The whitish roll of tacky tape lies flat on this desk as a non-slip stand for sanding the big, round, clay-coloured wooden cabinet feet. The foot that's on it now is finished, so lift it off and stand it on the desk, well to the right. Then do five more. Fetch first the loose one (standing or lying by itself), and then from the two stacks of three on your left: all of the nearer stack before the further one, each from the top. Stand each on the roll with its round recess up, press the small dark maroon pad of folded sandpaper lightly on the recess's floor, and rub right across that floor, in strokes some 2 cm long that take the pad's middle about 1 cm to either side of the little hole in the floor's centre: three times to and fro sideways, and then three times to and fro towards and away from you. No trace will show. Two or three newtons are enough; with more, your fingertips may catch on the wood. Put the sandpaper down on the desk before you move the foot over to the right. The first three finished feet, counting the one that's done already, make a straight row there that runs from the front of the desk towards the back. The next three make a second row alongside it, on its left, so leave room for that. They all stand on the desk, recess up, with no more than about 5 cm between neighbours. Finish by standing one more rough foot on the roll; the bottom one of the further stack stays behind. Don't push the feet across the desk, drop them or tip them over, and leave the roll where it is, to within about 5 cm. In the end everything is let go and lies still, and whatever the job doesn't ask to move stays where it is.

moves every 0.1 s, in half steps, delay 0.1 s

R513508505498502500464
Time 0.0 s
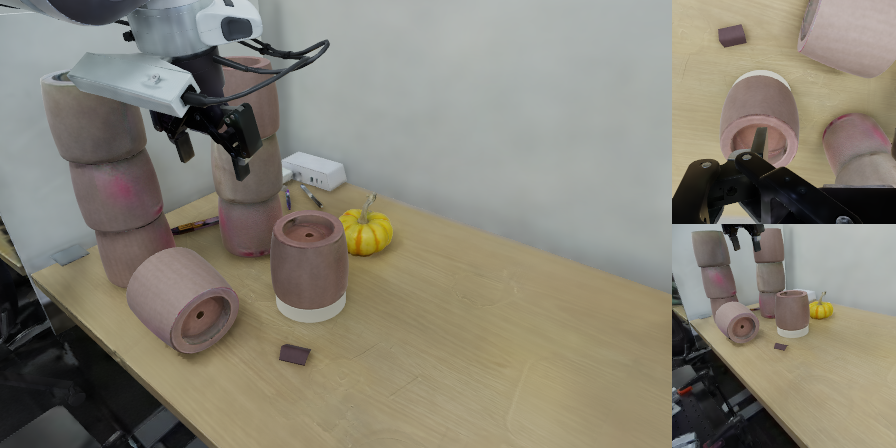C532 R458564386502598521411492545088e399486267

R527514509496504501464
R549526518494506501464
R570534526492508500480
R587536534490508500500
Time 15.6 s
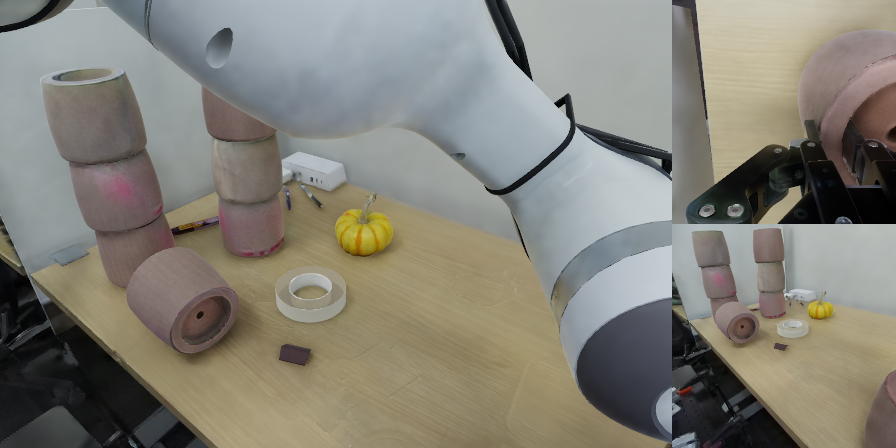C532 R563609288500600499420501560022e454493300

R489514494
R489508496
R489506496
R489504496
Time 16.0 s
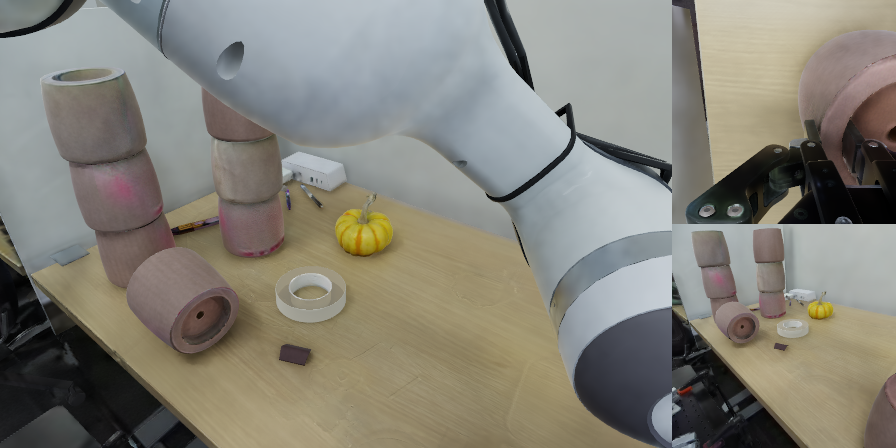C532 R563611288500600499420501560022e454494301

R489504496
R489504496
R489504496
R488504498
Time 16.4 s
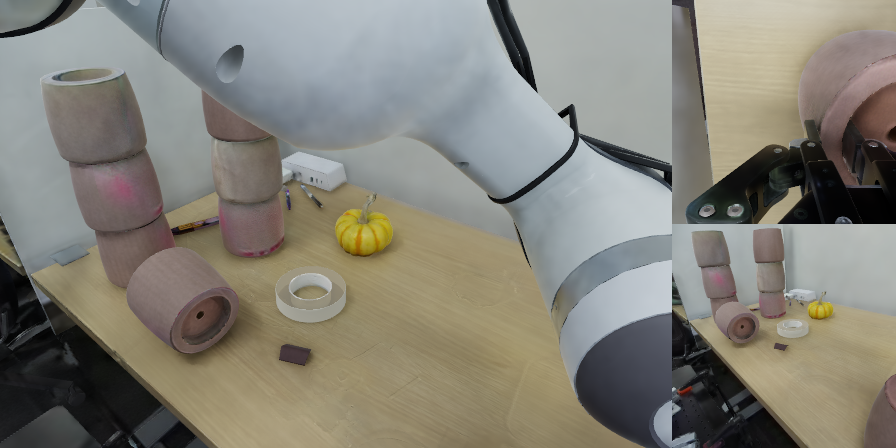C532 R563611288500600499420500560022e455494300

R488502498
R488502498
R488502498
R490502498500500502533
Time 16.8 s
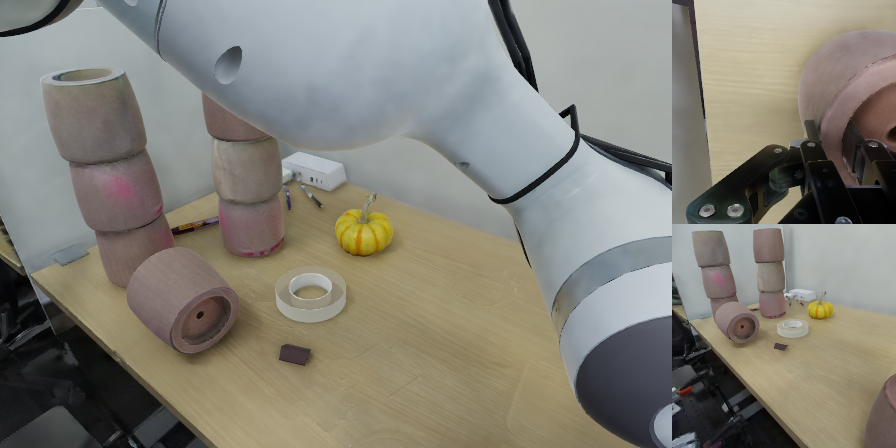C532 R563611288500600500420500559022e455494300

R490502498500500502533
R490502498500500502533
R492502498500500502524
R496484499500500502512
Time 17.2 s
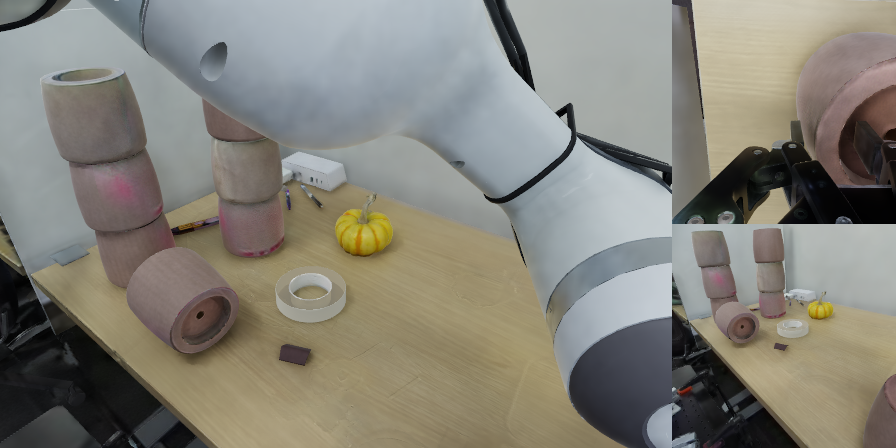C532 R561611287500600500419500559048e453493299

R500466500
R495442505501500504500
R490424510501500506500
R471426523502502511500
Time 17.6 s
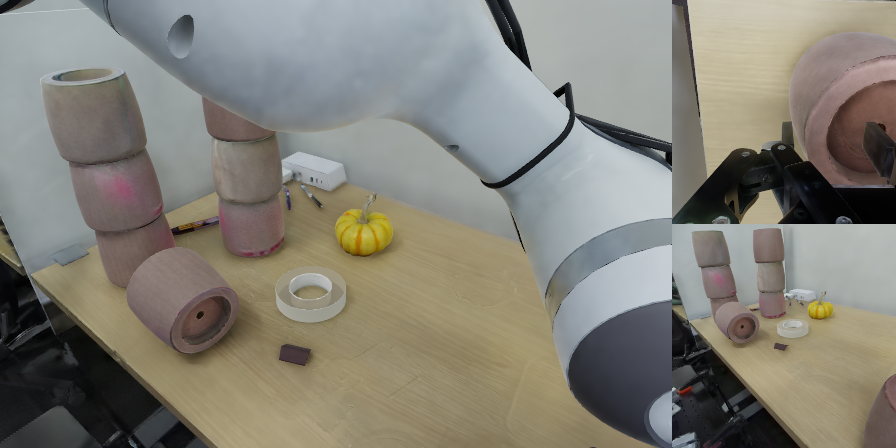C532 R560606288500600502419498559054e451492298

R456436534504504513500
R444458546506506513500
R436474557505506515500
R429488561505508515522
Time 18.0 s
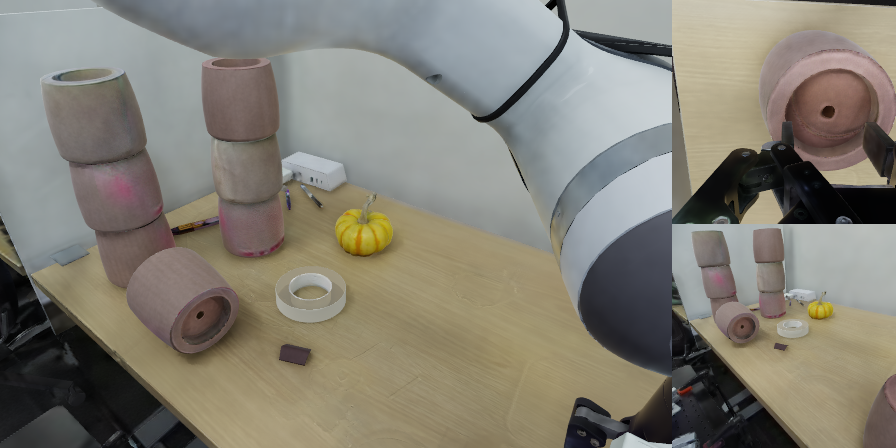C532 R553597293494600508419491558054e444488295

R424494564505508515522
R424496564505508515522
R424494566507508514510
R424492566507510514500
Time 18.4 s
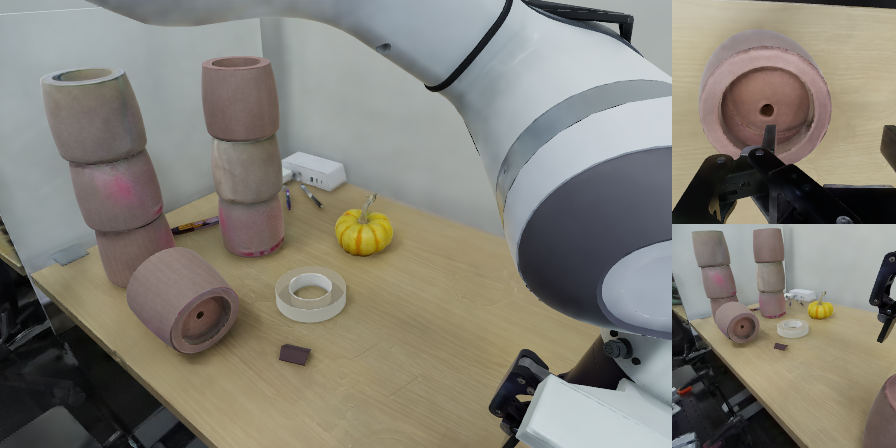C532 R543595301487599512420483557076e439486294

R423492568509510514500
R423490570509510514500
R424490573511512515500
R426490575511512515500
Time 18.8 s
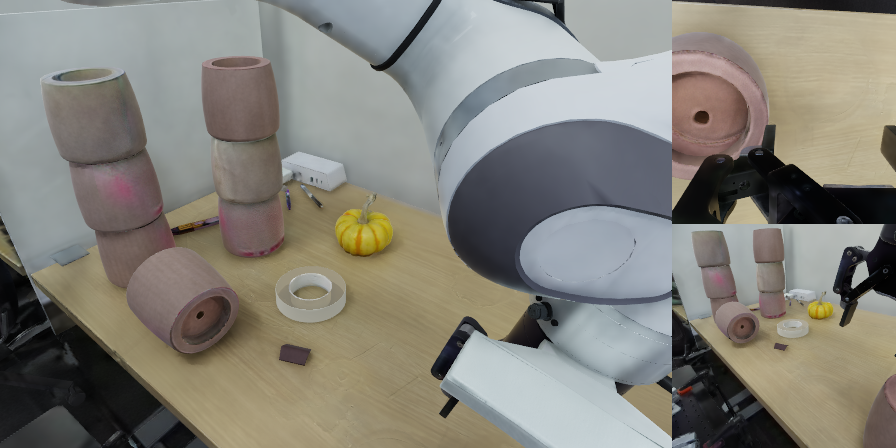C532 R530594310480597516422475557077e432484292

R426490575513512515500
R426490575513512515500
R426490575513512517500
R426488575513512517500
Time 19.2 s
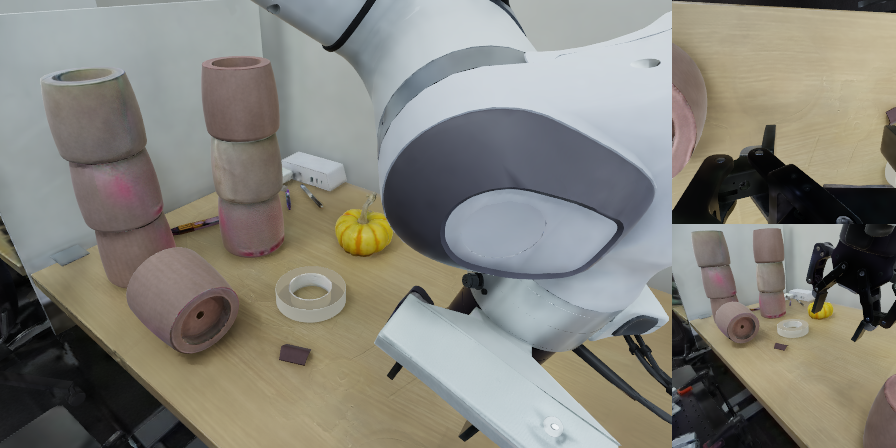C532 R520593318475594521424467556077e427483290

R426488575511512516500
R428486575511512516500
R426486575511512516500
R426486575511512516500
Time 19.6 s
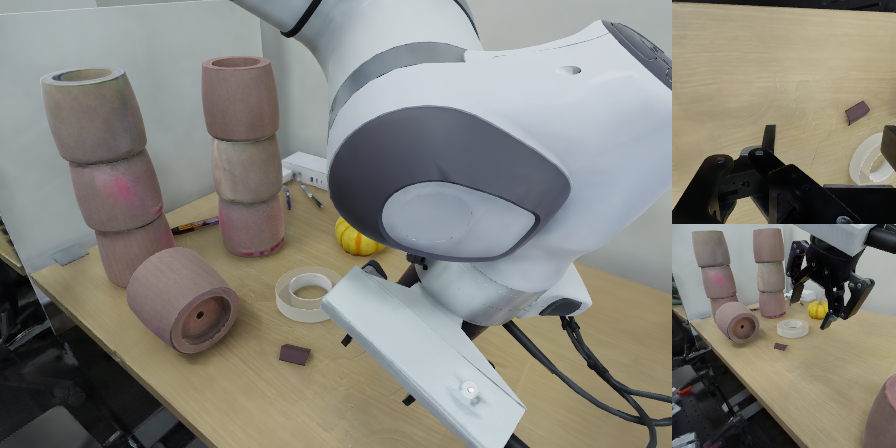C532 R509592327468591526427458555077e422482288

R426486573511512516500
R426486573513512517500
R426484573513514517500
R426484573511514516500
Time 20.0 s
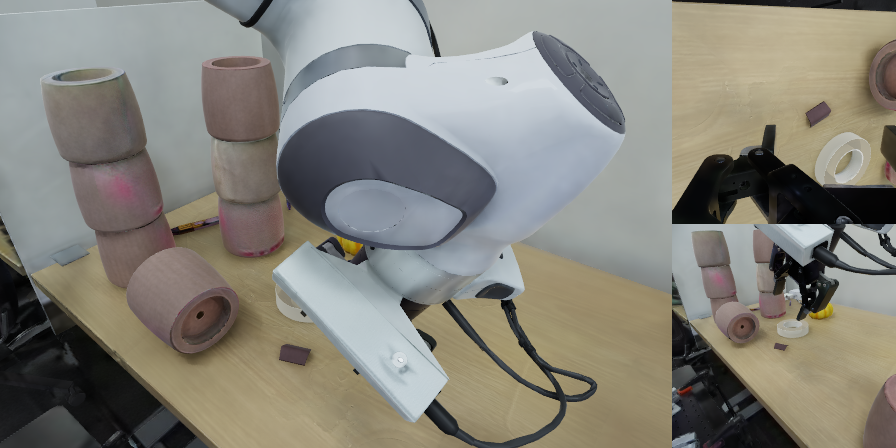C532 R496591337461586533432449552077e416482285

R426482575511512516500
R426482575511512516500
R426482575511512516500
R426482573511512518500
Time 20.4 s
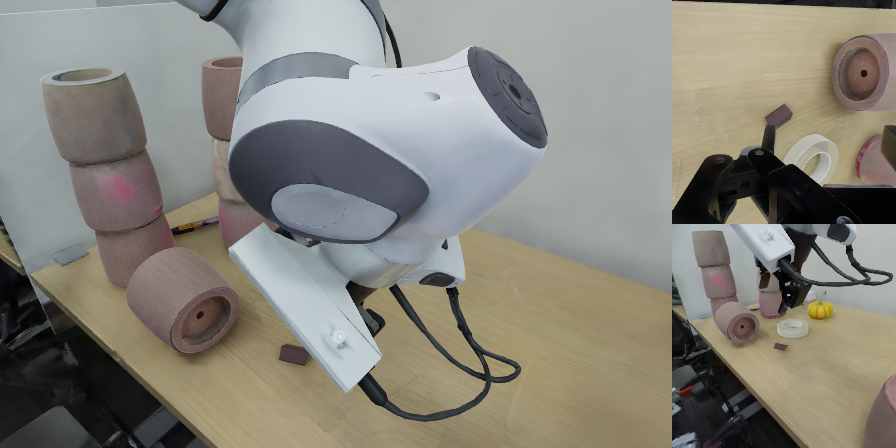C532 R484590346456581538436442550077e412482282

R426482573511512518500
R428480573511512518500
R428480573511512518500
R428480575511512518500
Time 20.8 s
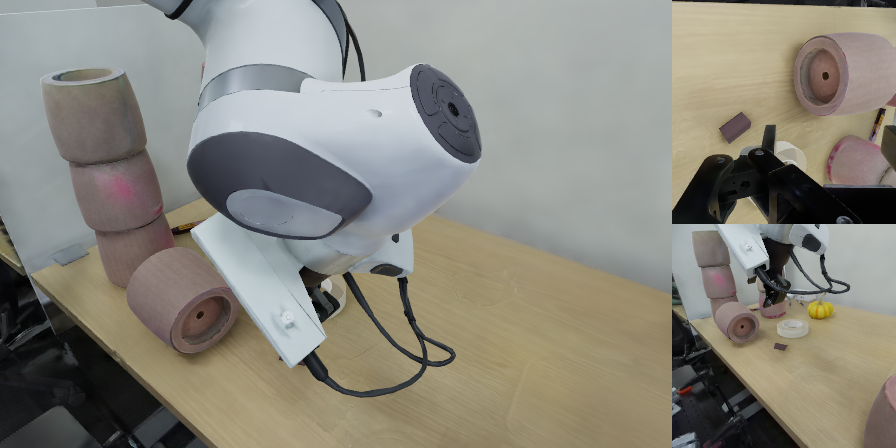C532 R474589354452576543440436548077e409483280

R428480575511512518500
R430480574511512516500
R432482574509512516500
R435486573509514516500
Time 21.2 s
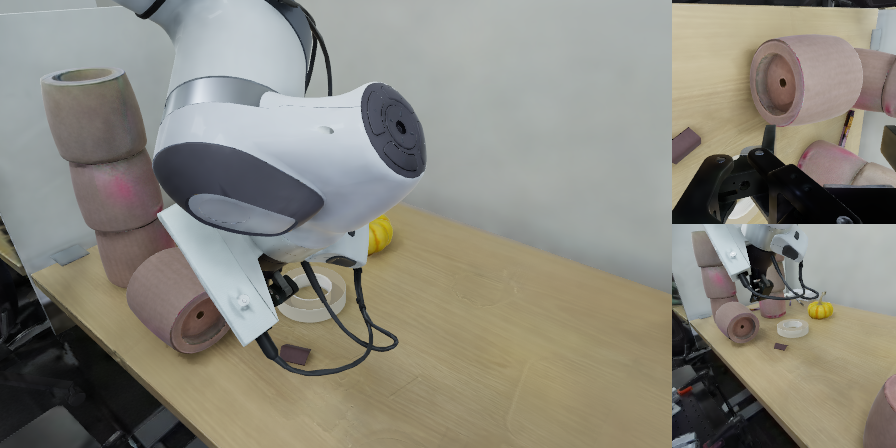C532 R461587364445569548447427543077e406483278

R441490570507514514500
R456494558506514511500
R467500551504512511500
R477502544504512511500
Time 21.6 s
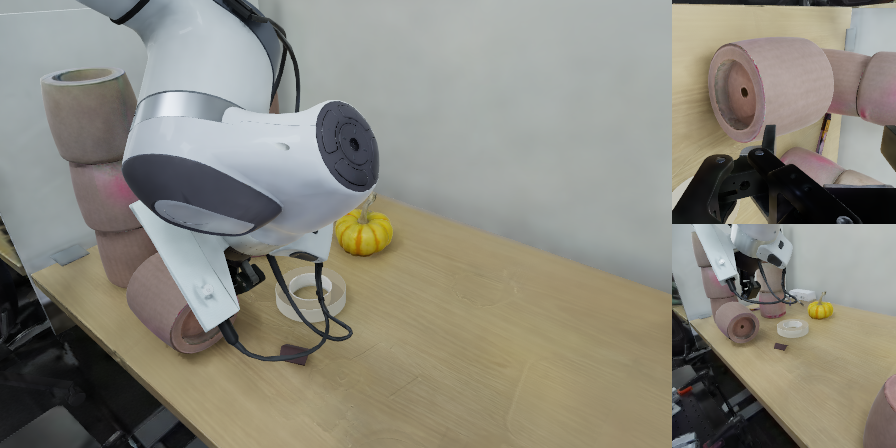C532 R451586371442564551451423541077e405484276

R482504541504512509500
R486506538502512509500
R491506537503510507500
R498504532503508505500
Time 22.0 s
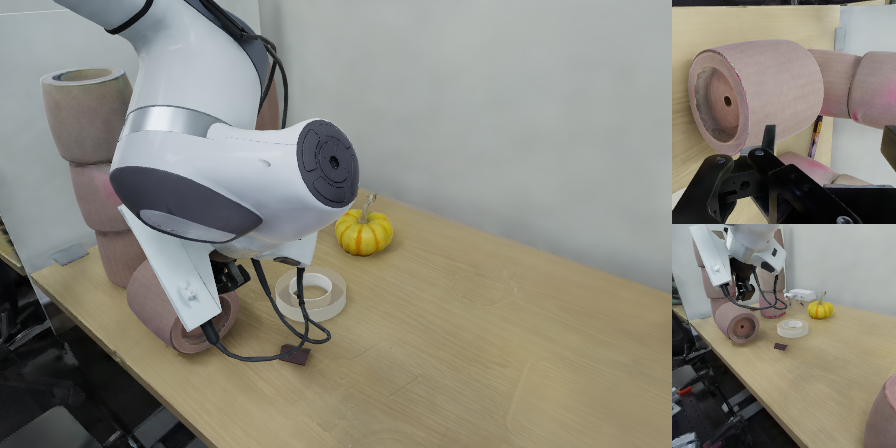C532 R446588375441560554455420540077e405484276

R504506529503508505500
R509510526503508505500
R509516524502508502500
R511520525502506502500
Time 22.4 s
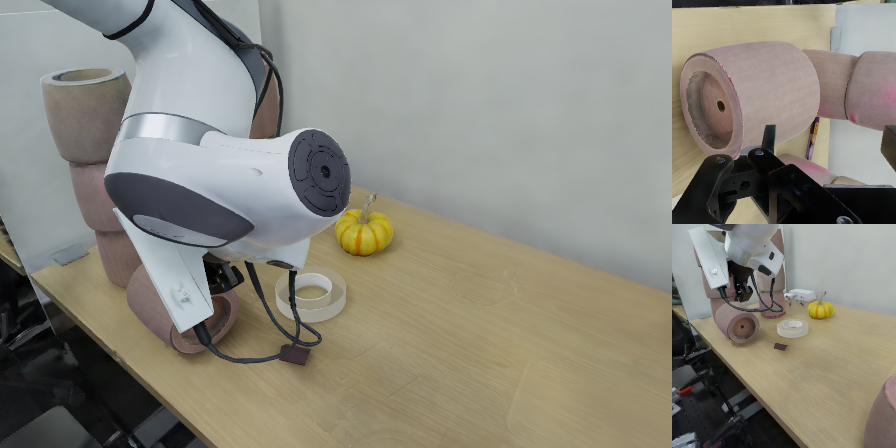C532 R444588376440559555457419540077e405484276

R511518525502506502500
R513512525501506504500
R515510525501506504500
R517508526501506504500
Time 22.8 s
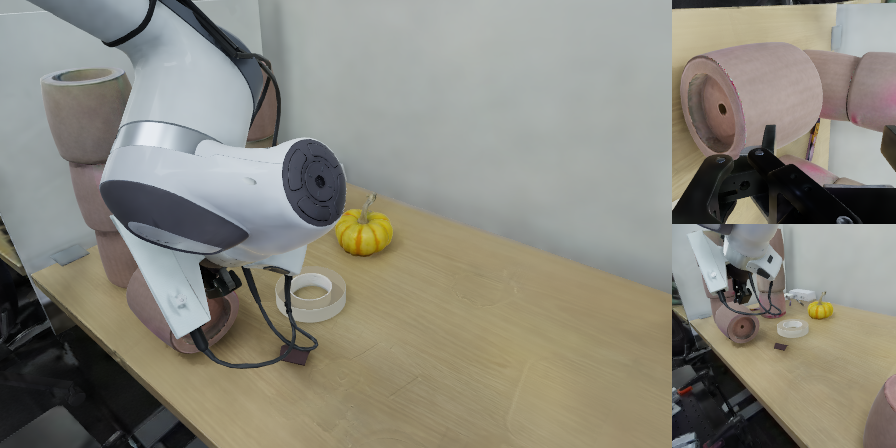C532 R443590376441558556457419539077e405484276

R518508524499506504500
R518510524499506504500
R516510522
R515506517
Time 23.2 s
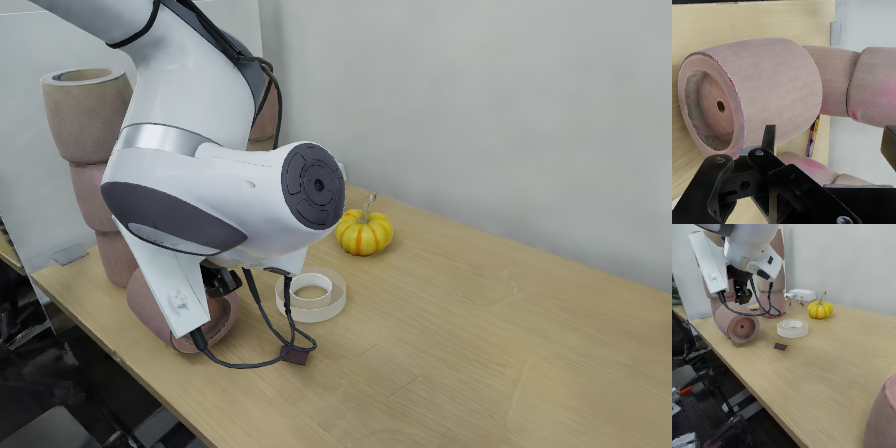C532 R444590377441558557458418540077e406483277

R512502511
R509500506
R506498501
R500496500
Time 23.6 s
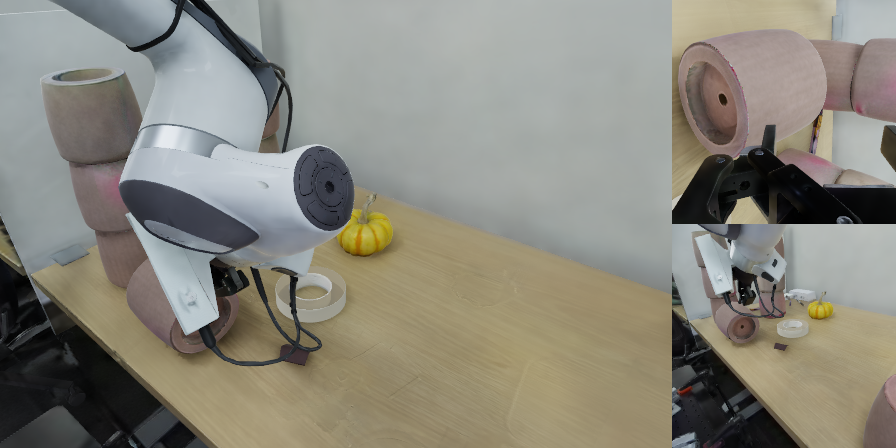C532 R446591379441558557459418541077e409483280

R496494497
R495494497
R495494497
R495494497
R495494497
R495494497
R495494497
R495494497
R495494497
R495494497
R496496497
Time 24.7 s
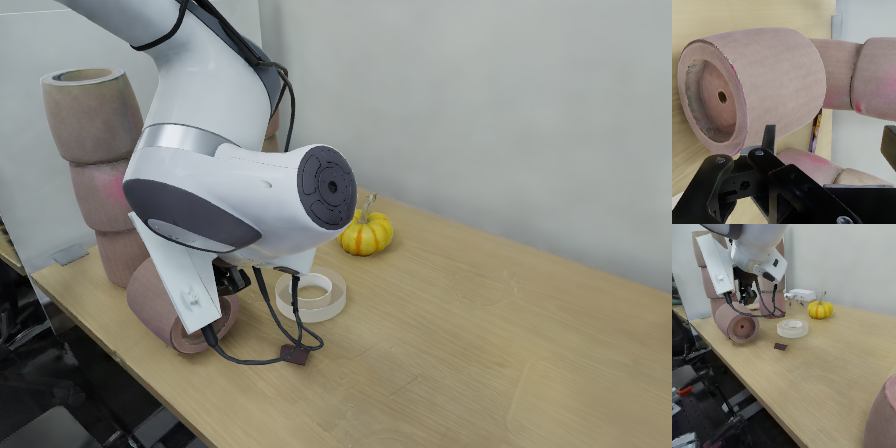C532 R446591380441557557459418541077e410483280

R497500495
R497502495
R497504495
hold
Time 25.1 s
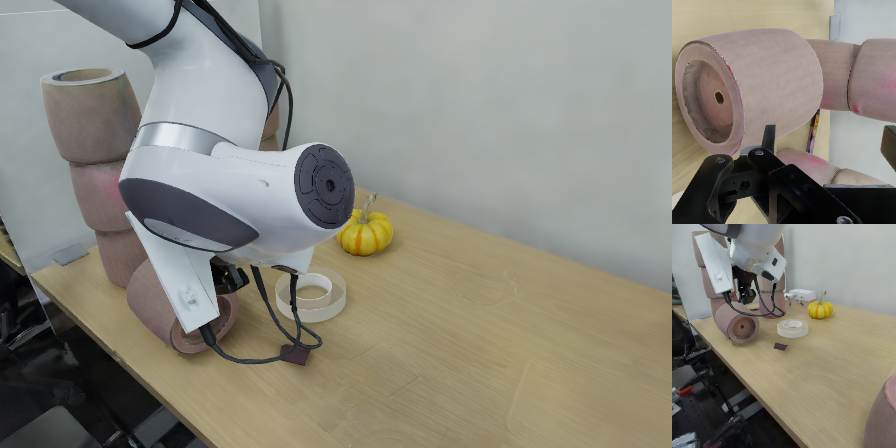C532 R446591379441557557459418540077e409483279

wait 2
R504500501
R504500501
R504514499
R504528499
R504548499
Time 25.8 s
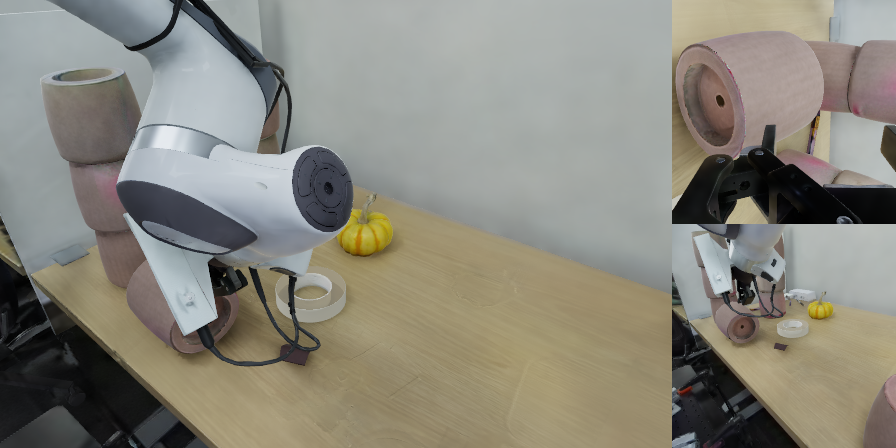C532 R445591379441557557460418540077e409483279

R504564501
R505576505500498498500
R505584507
R501586515
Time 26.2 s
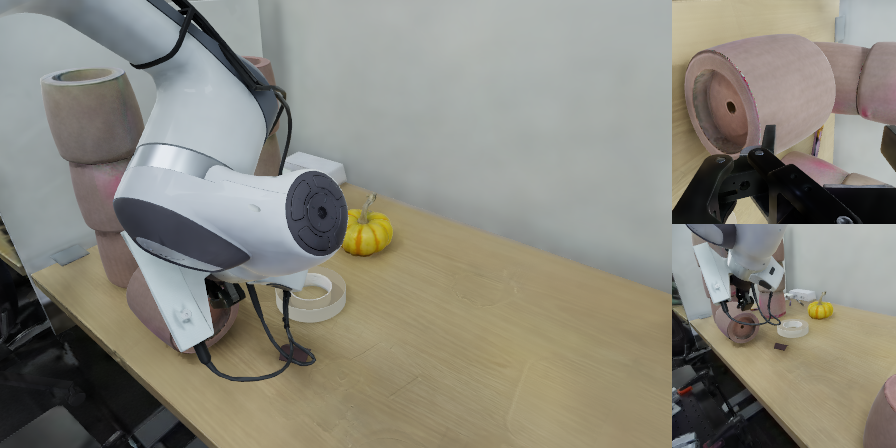C532 R444595378442557558460418540077e410483280

R498582520
R498568518
R498558520
R498548522
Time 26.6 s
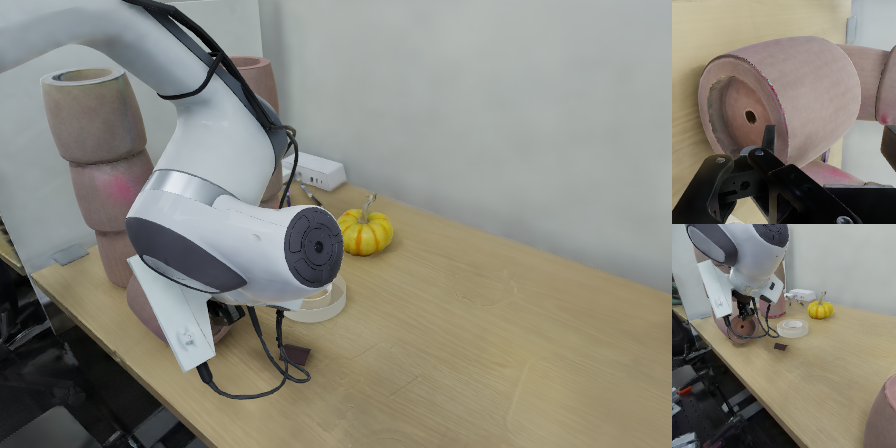C532 R443604379441556558460417540077e415482287

R500542522
R500536520
R500536520
R498536520
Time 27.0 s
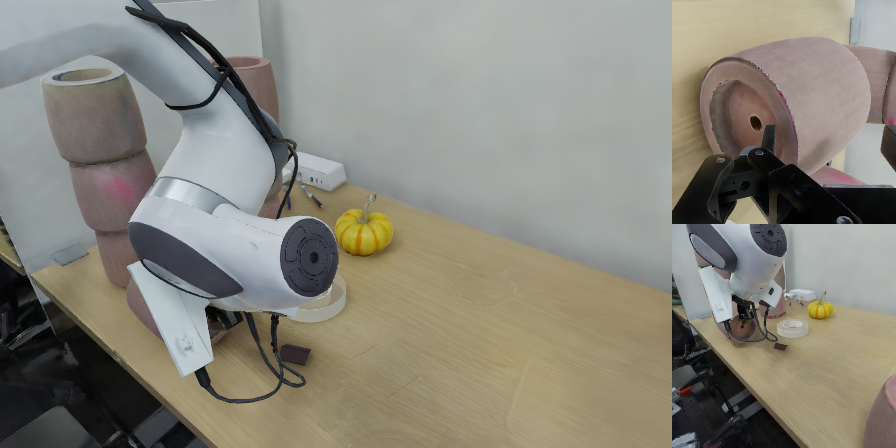C532 R442607380441556558460417540077e417482289

R498538522
R498538522496496497500
R498538520496496497500
R500534518496496497500
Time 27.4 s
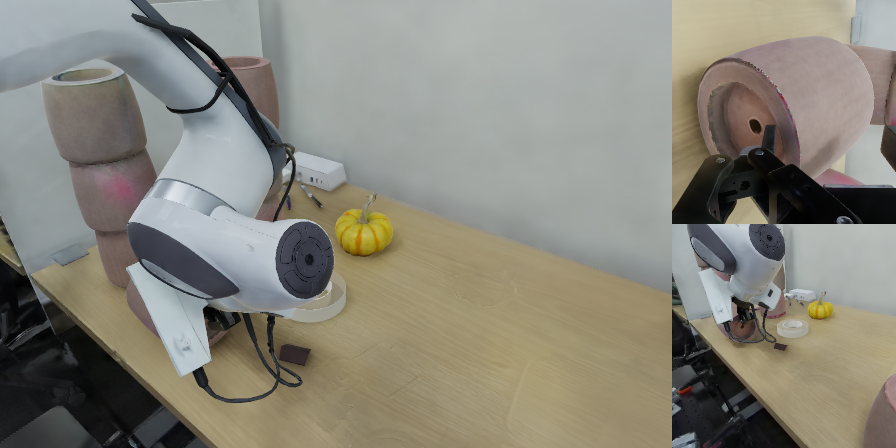C532 R441608381441556558461417540077e418482291

R503532517
R505528515
R507526516
R507526516
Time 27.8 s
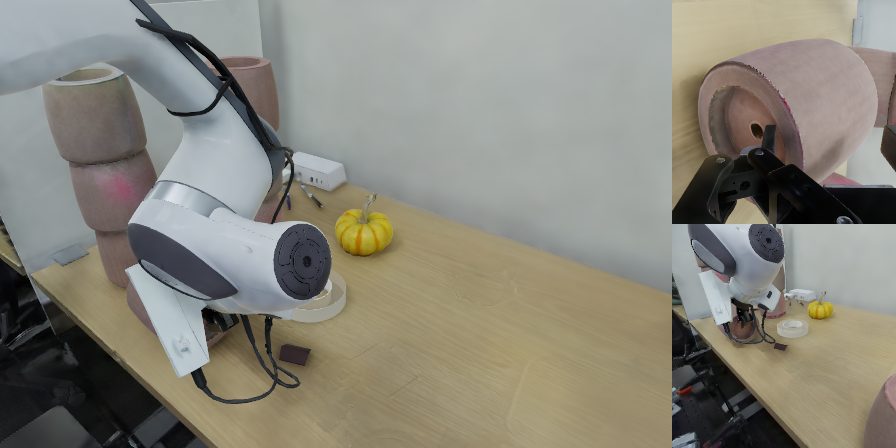C532 R440609381441556558461417540077e419482292

R507526516
R506526513
R502522509
R502516502
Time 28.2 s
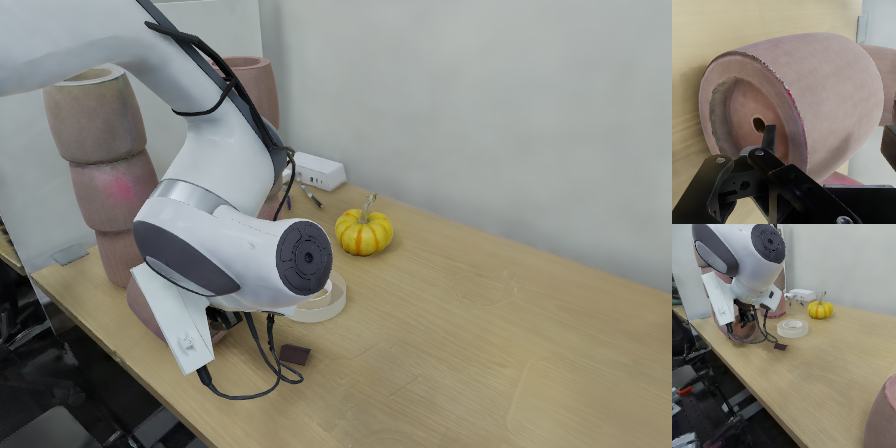C532 R441610383441557558459418539077e419482294

R502508500
hold
R500494498
R498490498
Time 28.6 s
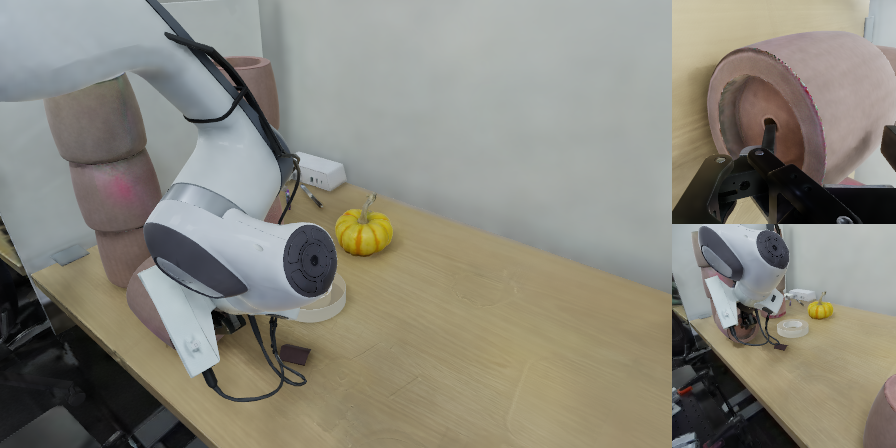C532 R441613384440558556459418540077e422483297

R498492498
R498492498
R498492498
R499492496
R499492496
R499492496
R497492495
R497494495
R497498493
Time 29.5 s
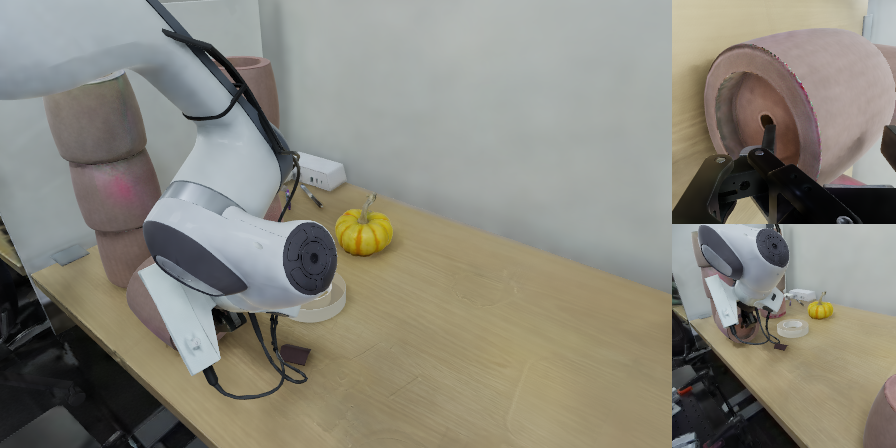C532 R441612384441557556458418540077e422483297

R497500493
R499502496
hold
R502500498500500500460
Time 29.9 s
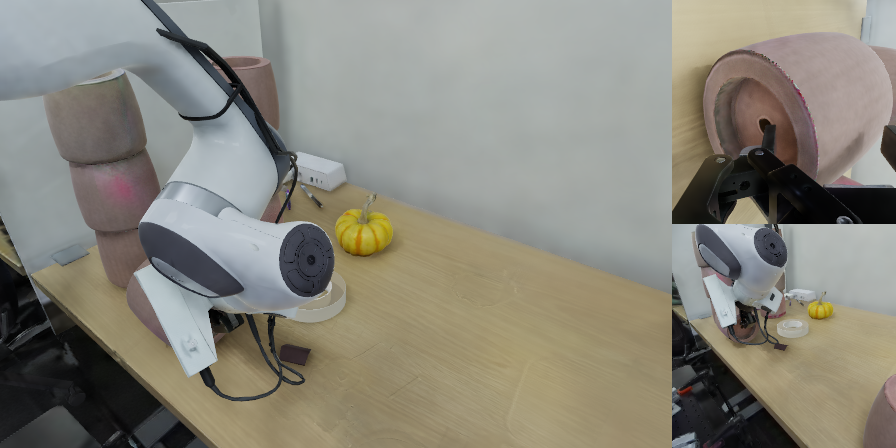C532 R441612383441557557459418540077e421483296

R502500500500500500460
R502500500500500500460
R502500500500500500460
R500500502500500500460
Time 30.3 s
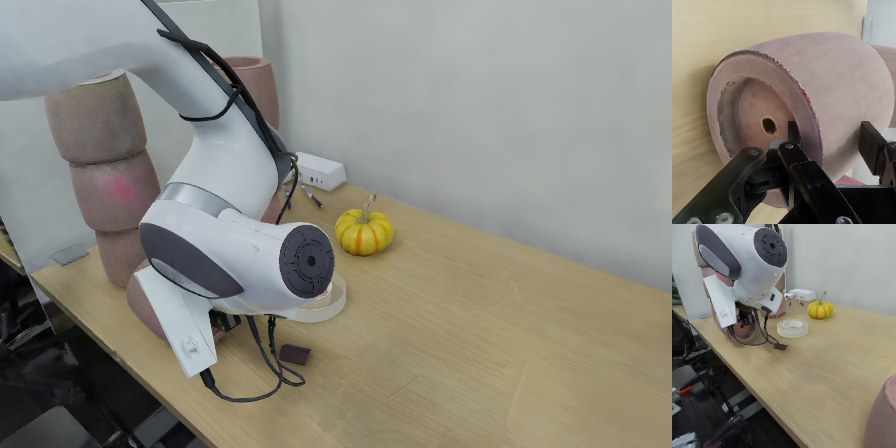C532 R441612383441557557459418540046e421483296

R500502500500498500460
R500504500500498500460
R500504500500498500460
R498494502
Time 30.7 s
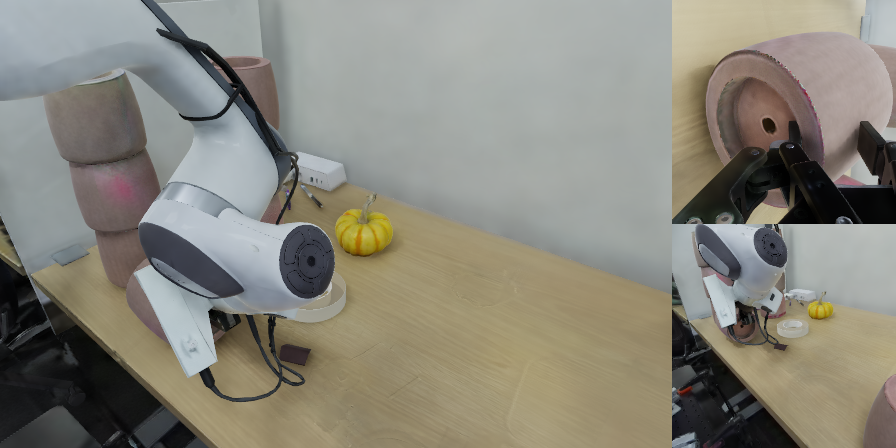C532 R441612383441557557459418540045e421483296

R495486505
R490476508
R487464512
R485454515498500500460
R481448515496500499460
R481442515496500499462
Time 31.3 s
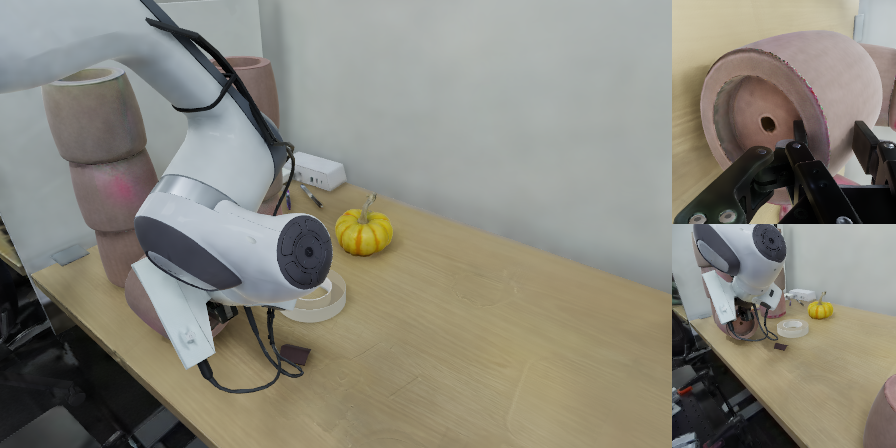C532 R440608385441556558459417539037e419482294

R479440512496500499465
R480438510496500499468
R480436508496498499472
R480432508496498497475
